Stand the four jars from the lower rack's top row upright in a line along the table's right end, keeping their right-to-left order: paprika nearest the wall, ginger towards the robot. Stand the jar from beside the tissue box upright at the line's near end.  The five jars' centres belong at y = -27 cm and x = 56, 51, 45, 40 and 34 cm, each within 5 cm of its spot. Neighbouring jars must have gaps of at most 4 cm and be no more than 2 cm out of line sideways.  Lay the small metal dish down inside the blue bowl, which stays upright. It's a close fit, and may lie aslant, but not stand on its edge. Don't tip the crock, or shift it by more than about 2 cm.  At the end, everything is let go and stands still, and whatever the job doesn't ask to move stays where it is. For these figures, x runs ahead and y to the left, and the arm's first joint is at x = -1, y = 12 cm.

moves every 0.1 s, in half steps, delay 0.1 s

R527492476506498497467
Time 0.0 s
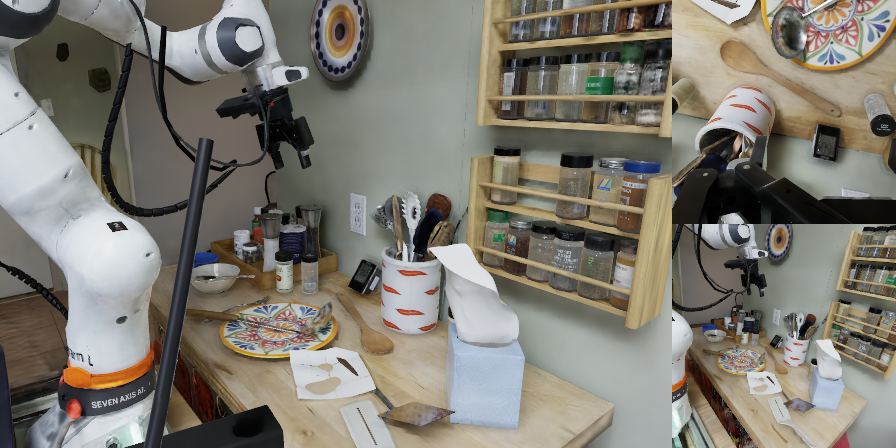C516 R479547510526596507431513572088e396479403

R552484455511494492467
R590472421520490487470
R611464394526488484480
R621460377528486482490
R620460373530484480500
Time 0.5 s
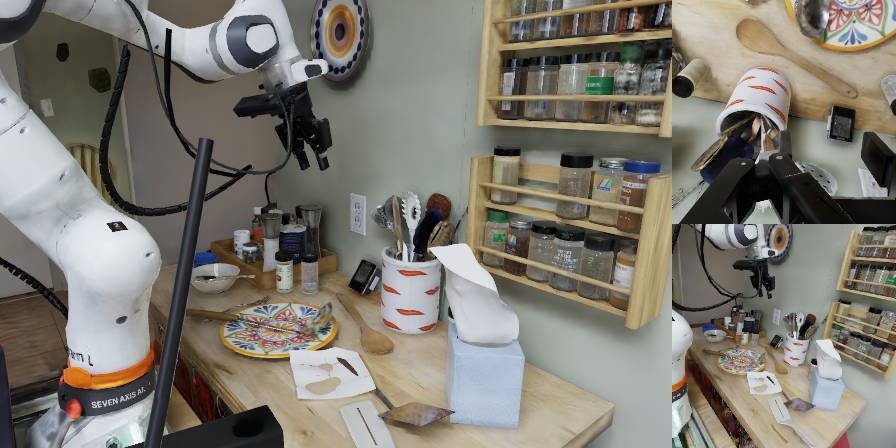C516 R496542498530593519429509570055e395480397

R617464376530484480500
R615468380530482480500
R616470386532482482500
R619470391532482482500
R622472397532482482500
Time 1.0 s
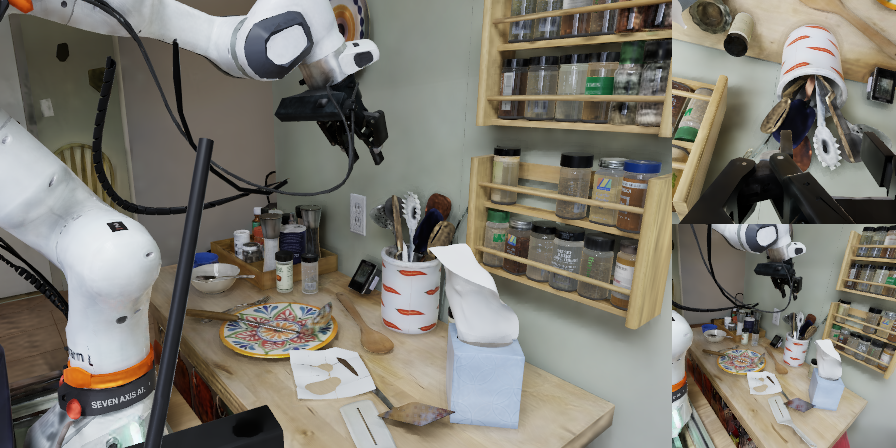C516 R521536474539584538425505566055e395483386

R622474401532482482500
R627474405532482482500
R633470406530482482500
R641468409530482480500
R647468408528482480500
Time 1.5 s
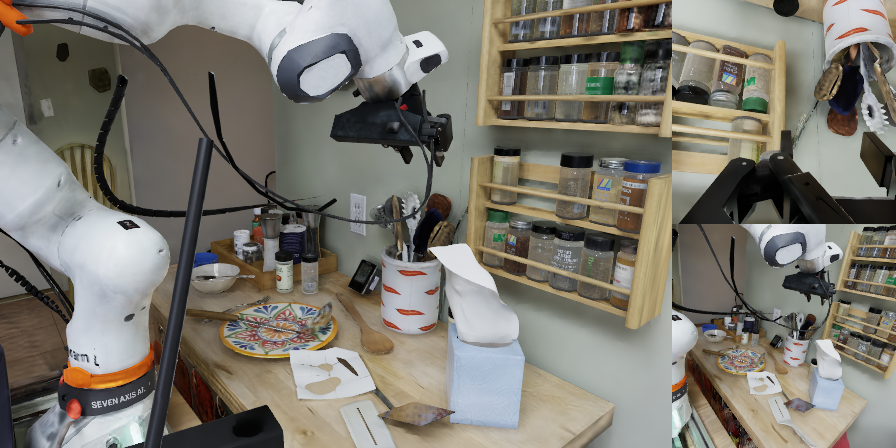C516 R544532453543569558419500559055e406486376

R651470409528484480500
R655472409528484480500
R655472409528484480500
R653472407528482480500
R649470408530480480500
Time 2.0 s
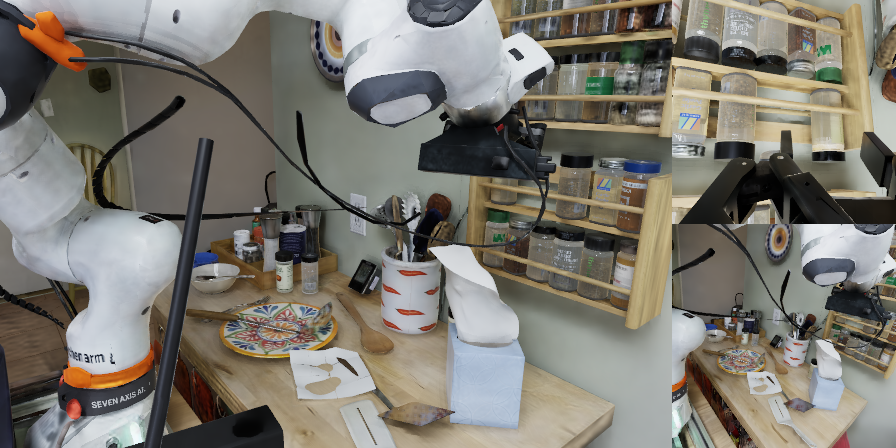C516 R572531433546553571416500554055e426492365

R647468408534478479500
R647470410536478479500
R647474410538478479500
R627478423534480479500
R610484433528482482500
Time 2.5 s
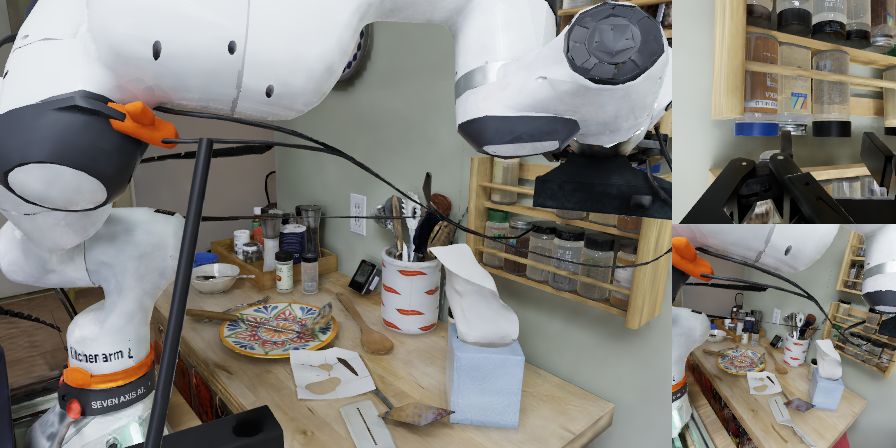C516 R597528416544535583412500547055e448506358

R573488458519486487500
R545488476511490490500
R523486489503492492500
R511486492499494492500
R505488493497496494500
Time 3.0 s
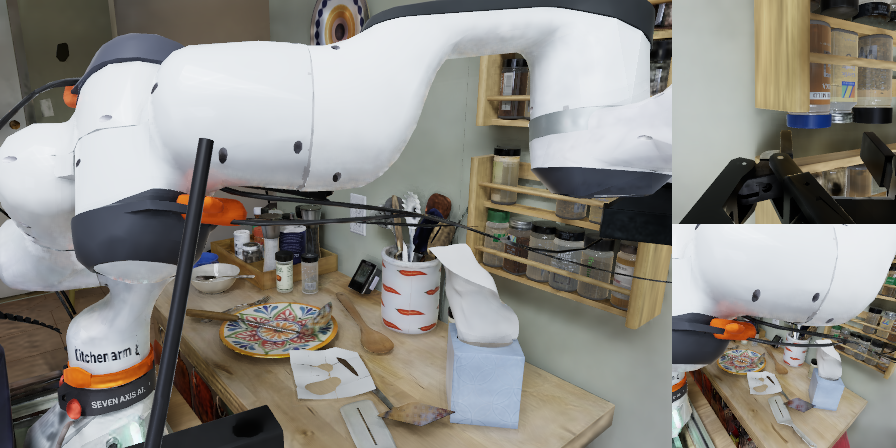C516 R606528411541526587410499543055e459517355

R503490494497496494500
R503492496497496496500
R504496499
hold
hold
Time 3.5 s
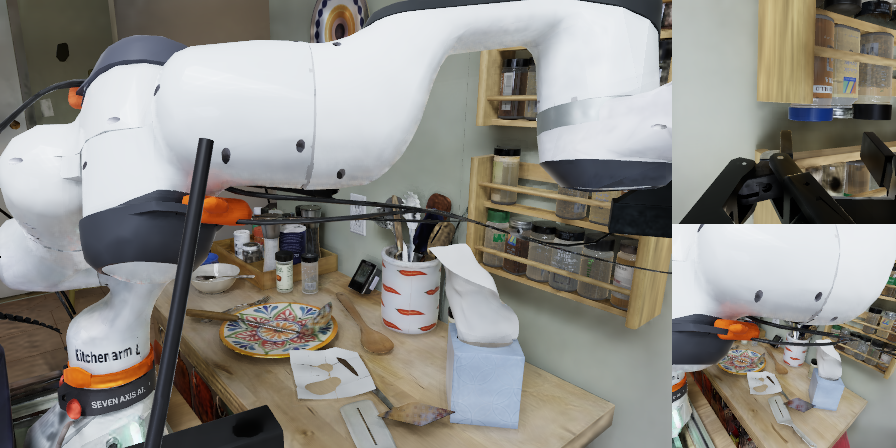C516 R607527411540527588409501541055e460518356

hold
hold
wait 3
R509502521
R518504542
R529506563
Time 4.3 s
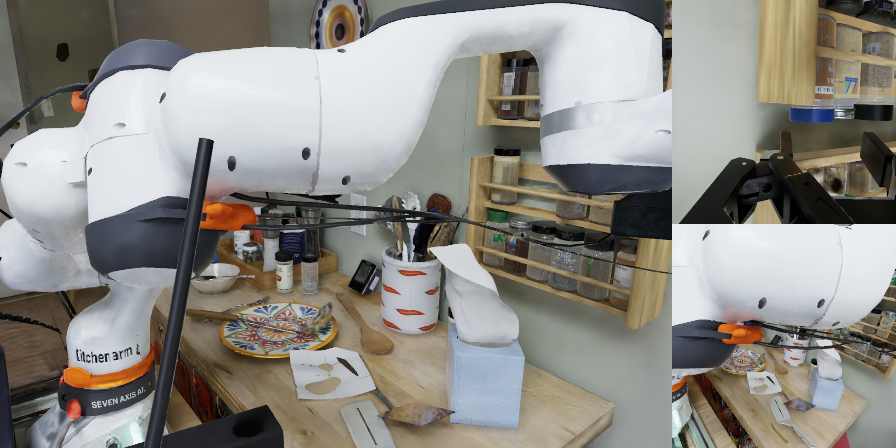C516 R607527413539526588408501540055e462519357

R540508571
R545512567
R544512559502506502500
R538512543502506502500
R532512532503508504500
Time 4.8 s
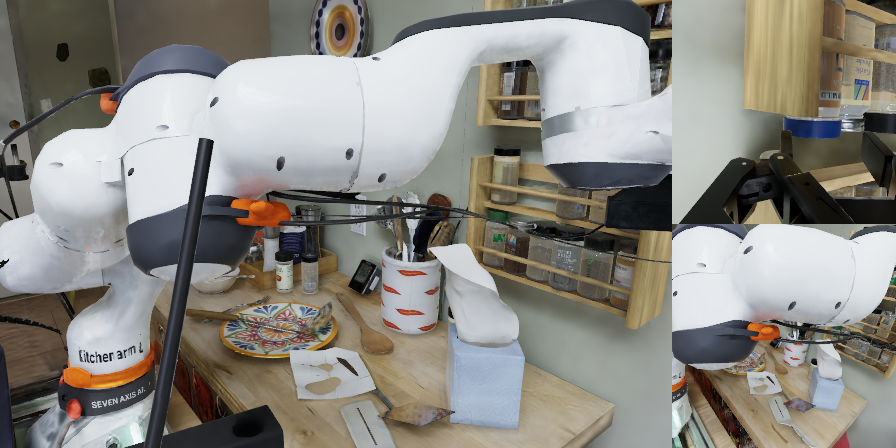C516 R612529426538526589408503538055e467520361

R527510523503508504500
R525508519503508504500
R520506512501506504500
R517504504501506504500
R514500500501506504500
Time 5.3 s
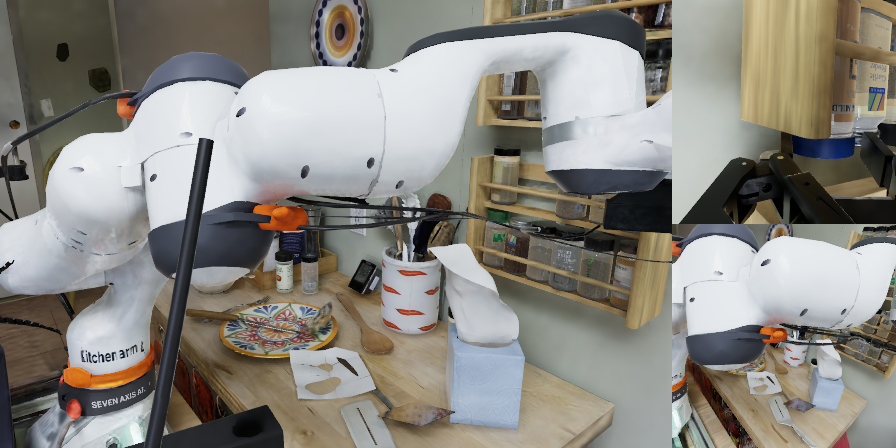C516 R614531430538526589408503539055e470521362

R512500496501506504500
R512500496501506504500
R510500497501506504500
R510500499500506502500
R506500501
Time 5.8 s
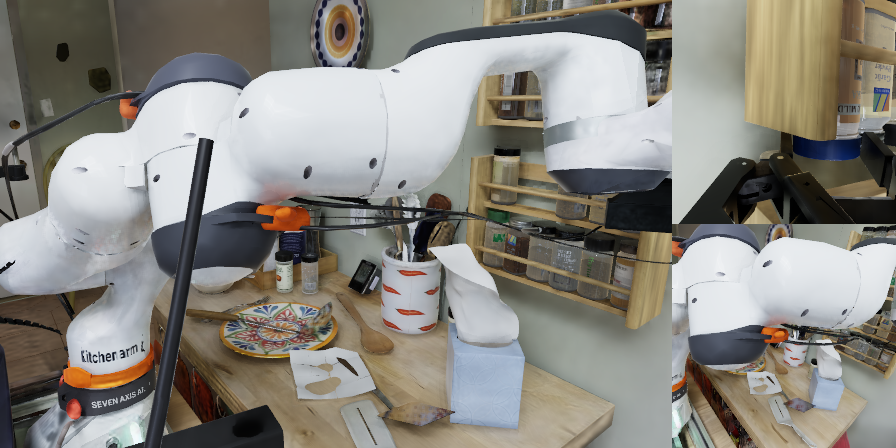C516 R615531430539526588408502540055e471521363

hold
hold
hold
hold
hold
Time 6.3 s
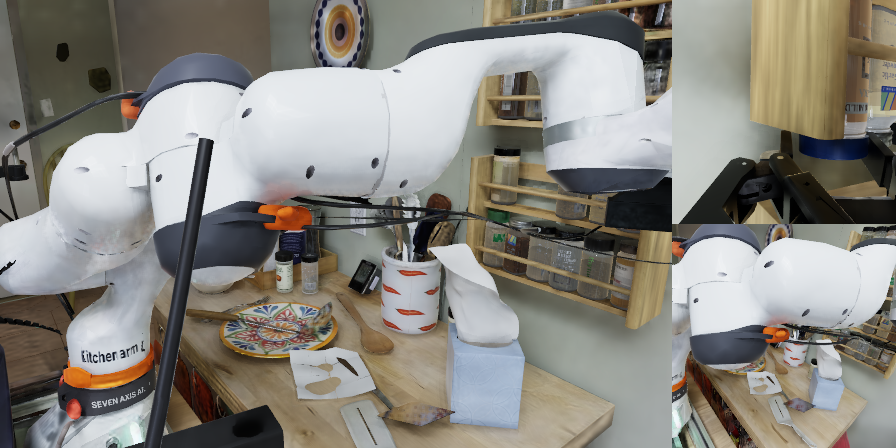C516 R616531430540526588409501541055e471521363

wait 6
R497500496
hold
hold
hold
hold
hold
R498498502500500500460
R498496502500500500460
R498496502500500500460
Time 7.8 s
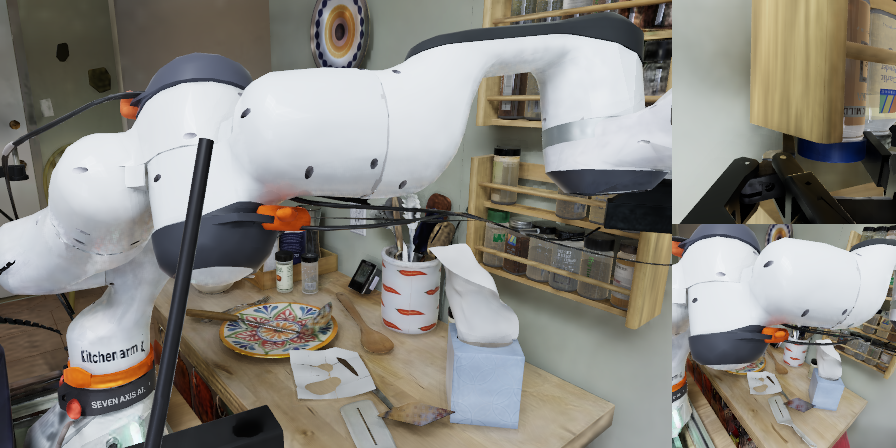C516 R616531430540526588409501542046e471521363

R498496500500500500460
R498496500500500500460
R500496500500500500460
R498494498503500496490
R496492499507502491490
R494488497510502487490
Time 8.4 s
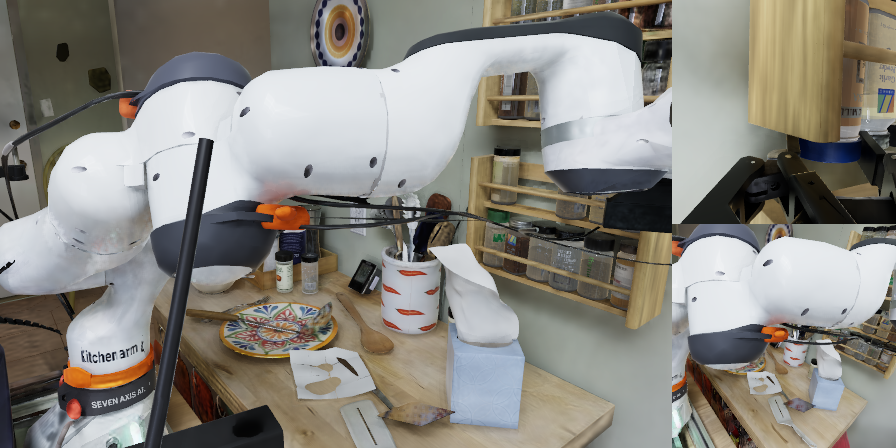C516 R616531430541526587409502542046e470521362

R494486499514502484490
R494486499518502483490
R494484499520502483490
R494482499522502481490
R494480499522500481490
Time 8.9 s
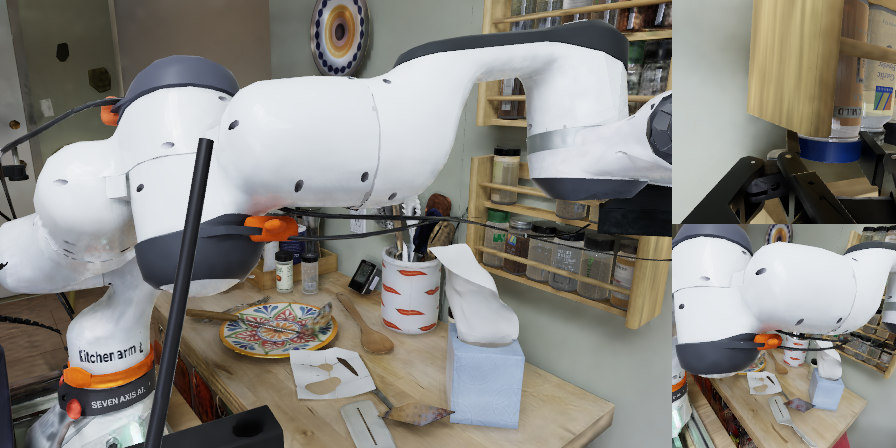C516 R614530429545520587411507544046e467523358

R489478495525502476490
R485476490529502474490
R480474487534502469490
R476474483536502467490
R475472481538502467490
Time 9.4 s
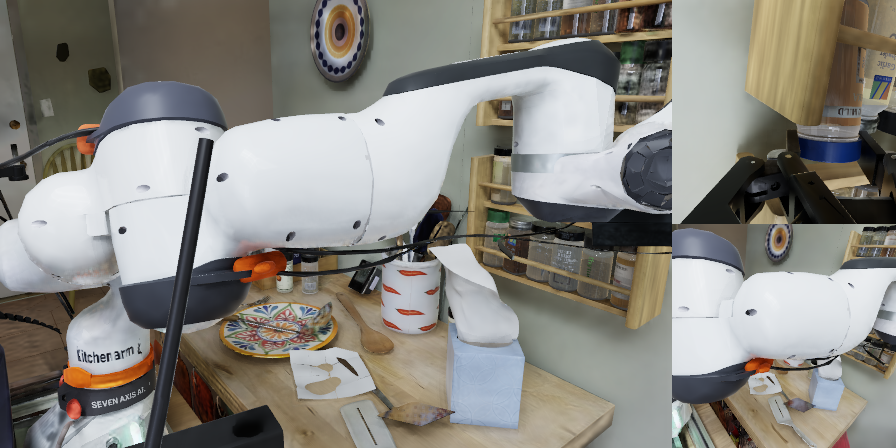C516 R612527428548505588413515547046e464531352

R473472481538504465490
R471468480538504467490
R469464478538506467490
R460450469533508477490e467562466
R451438462527510488490e451526466
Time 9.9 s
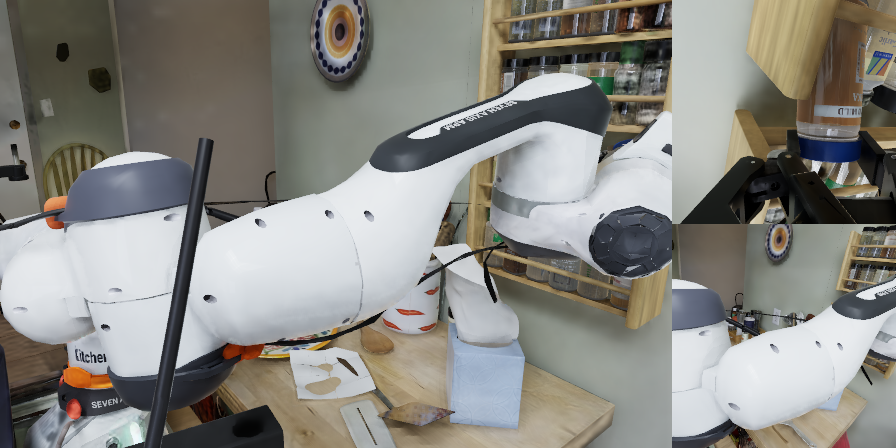C516 R607523425549483585418522552046e459542345

R433452450509508505490
R416468443492504519490
R423516452480494531490
R435558466471484540490
R460596489467470541490
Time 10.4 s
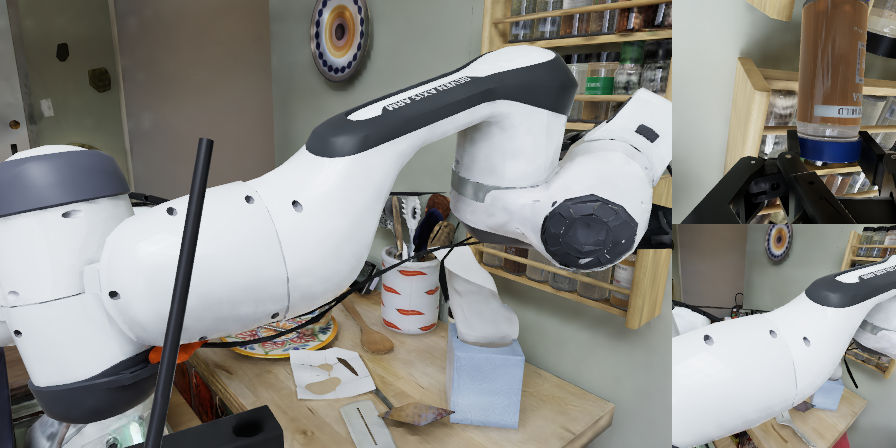C516 R594517415551488585417518553046e449538340

R484622502463464541490
R503640508463460539490
R515646508465458537490
R526654511472462530490
R530660512477468525490
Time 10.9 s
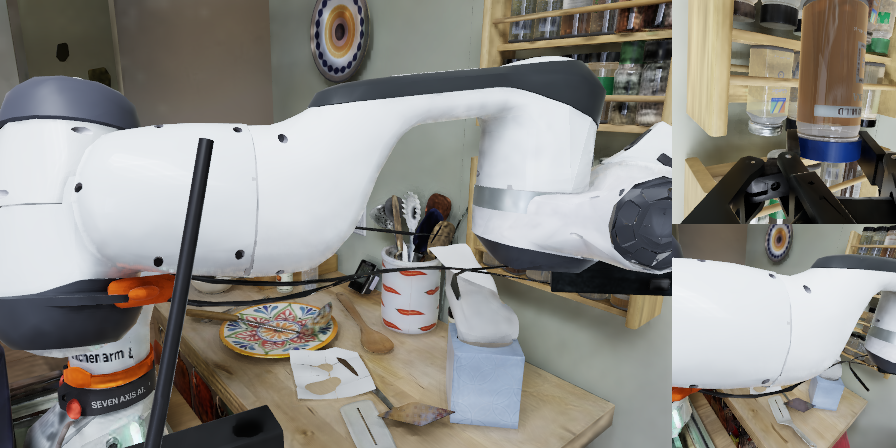C516 R589544416529518594404506528046e450528344

R532664514486478518490
R530668514494484513490e573580517
R526662517499490506490e557594507
R522660517506494501490
R520656517510496499490
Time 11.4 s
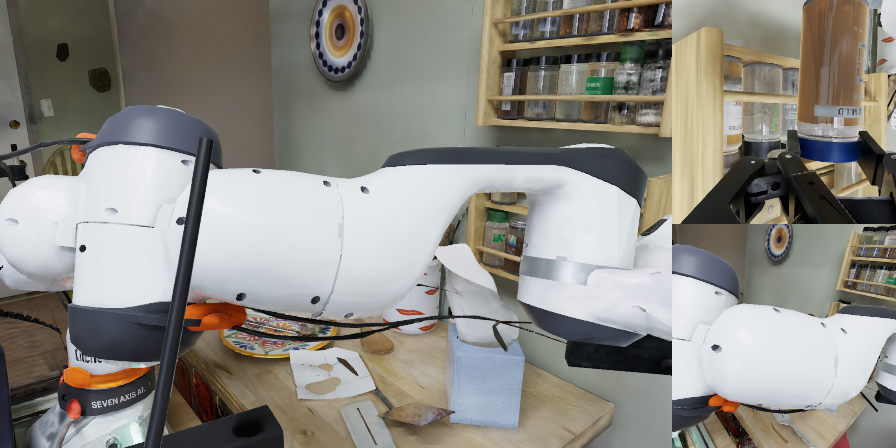C516 R591576420517531594402499518046e462536348

R523654519512498496490
R521646521509500495490
R521642523509500495490
R519624520507502495490
R518608516507502495490
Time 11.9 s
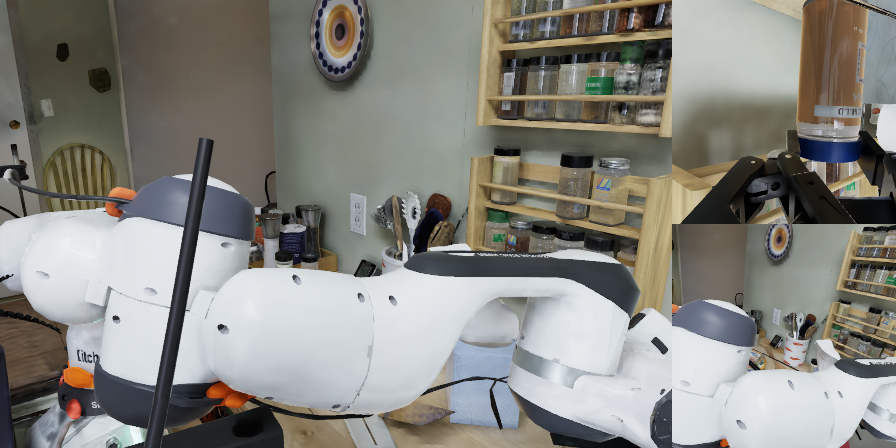C516 R591604423516529594401498517046e466549348

R519582510505502495490
R521562503505500495490
R520538501e525522519
R520522501e520512517
R517510504
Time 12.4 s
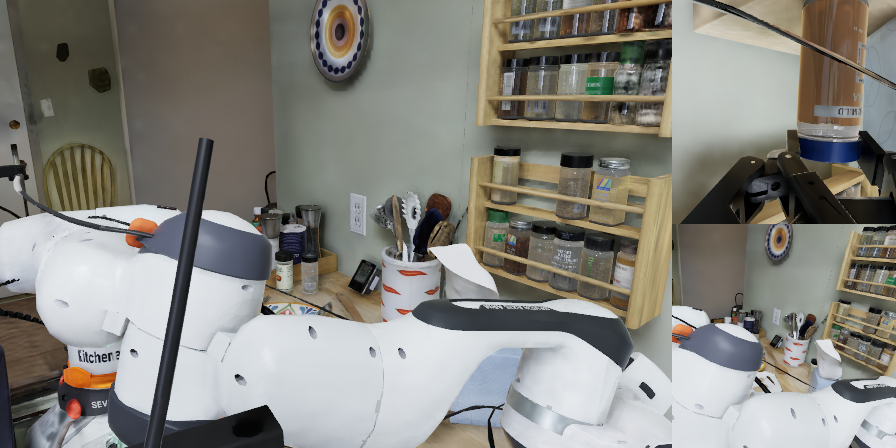C516 R592614424517528595402499518046e468556349

R515508504
R512508502
R510508503
R508508503
R504508503
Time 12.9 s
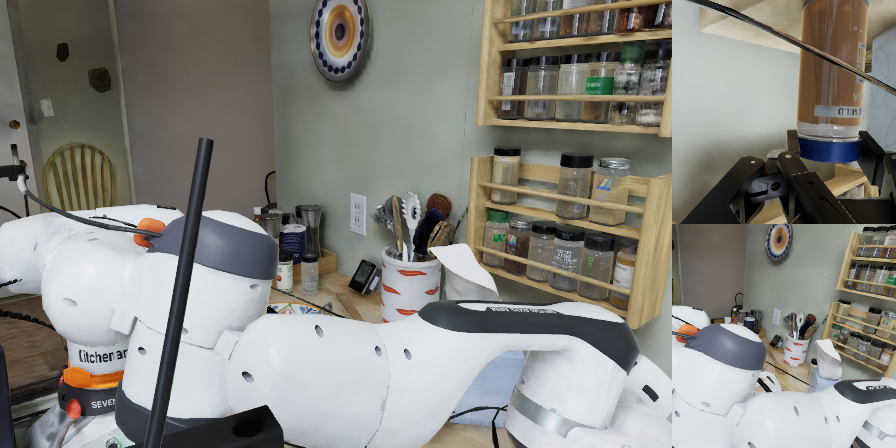C516 R593614424517526595402500518046e469556350

R502508502
R500508500
R498508498
R498508498
R498508498
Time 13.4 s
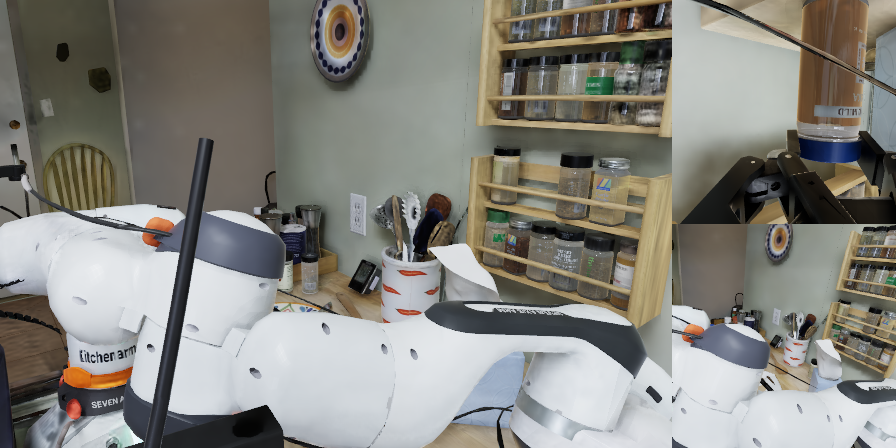C516 R594614424517526595401500517046e470556351

R498506498500502502514
R498504498500502502509
R498504498500502502509
hold
R501464490e496470497
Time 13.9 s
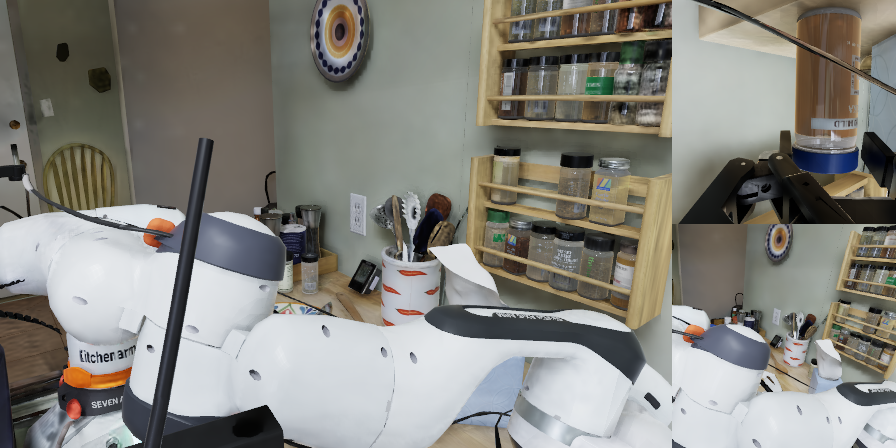C516 R593617424516527595402499517055e470556351

R499434476e487456492
R500392468
R495360462
R494330471
R491316479
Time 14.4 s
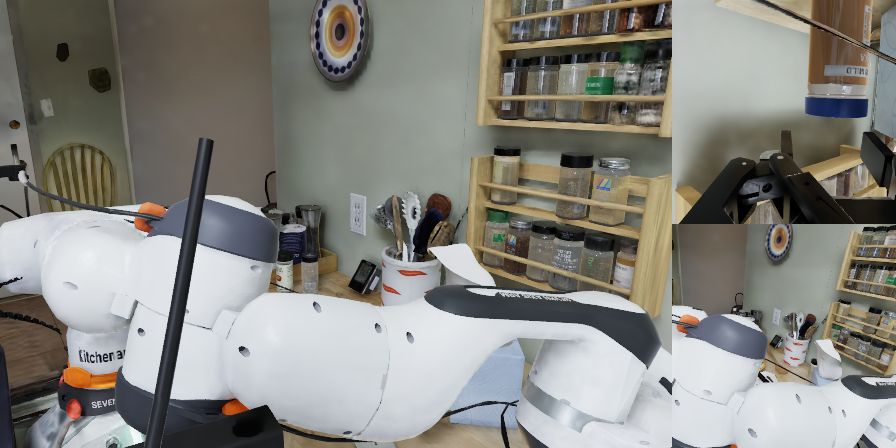C516 R595601418519524595402502519055e468549350

R491314491495506505500
R488316500495512505500e445404483
R487322506495524507500e429402479
R487328510495534507500
R489336522497534506500
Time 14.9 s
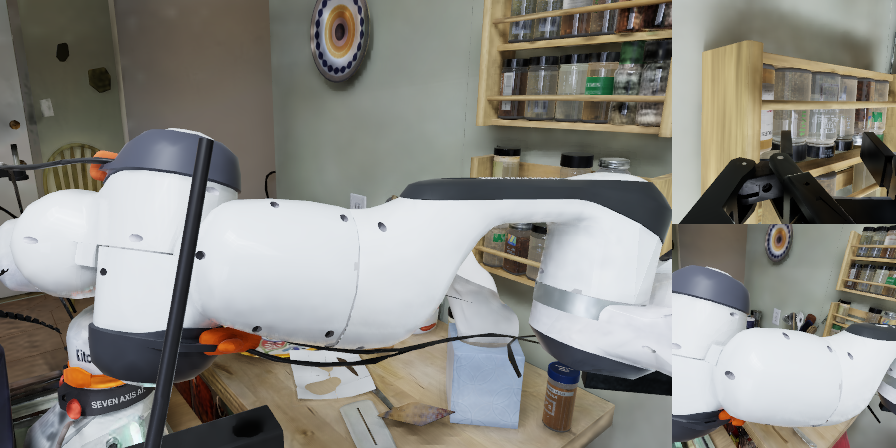C516 R599565416528523593404503528055e462535349

R490342534495534507500
R502352548495526509500
R514362559493520509500
R518390558493514509500
R521412554495510509500
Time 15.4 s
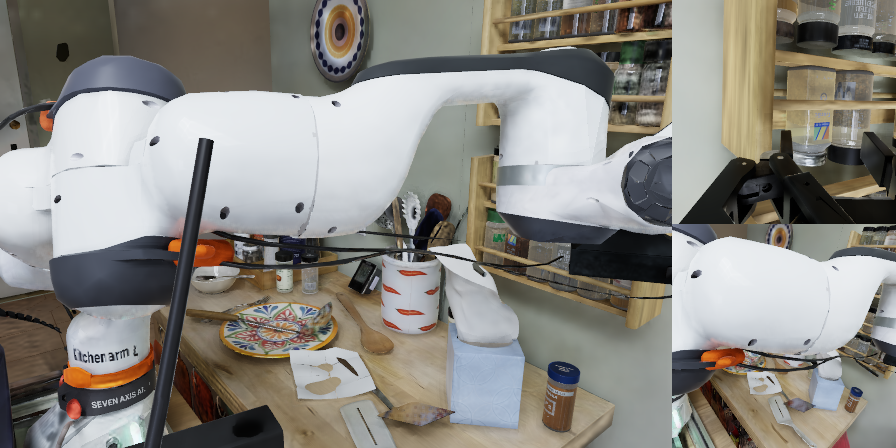C516 R602536422542523588409503542055e456522351

R517448536497506506500e512470527
R511472521499504506500e508486515
R505490509499504506500
R501496504499504506500
R499498504499504504500
